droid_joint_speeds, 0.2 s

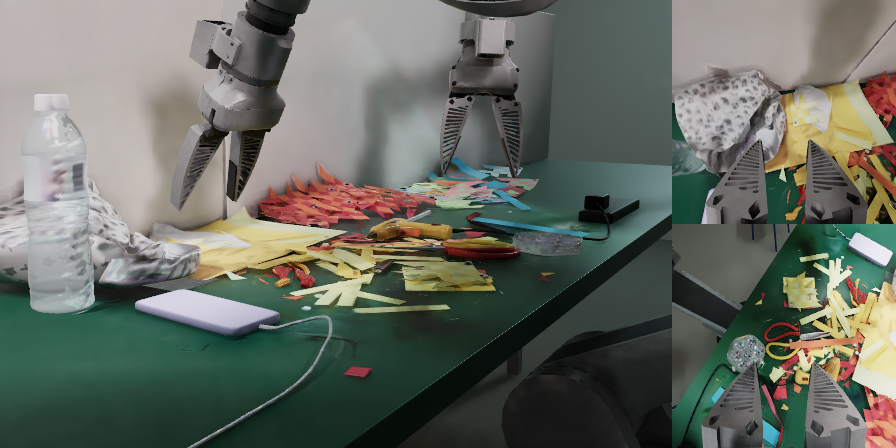R joints 42 -41 -120 -115 39 -30 54, 422 -41 119, -7 22 -97, 88 47 4, 93. L joints 27 50 25 -89 -98 79 41, 646 311 103, 49 -9 -86, -15 -99 1, 78. Camera -28 1022 239, 55 -82 -18, -83 -55 0

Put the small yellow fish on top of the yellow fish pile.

[0.01, -0.46, -0.10, -0.05, 0.07, 0.08, 0.01, 0.11, -0.43, -0.38, 0.57, 0.54, -0.41, -0.39, 0.74, 0.41]
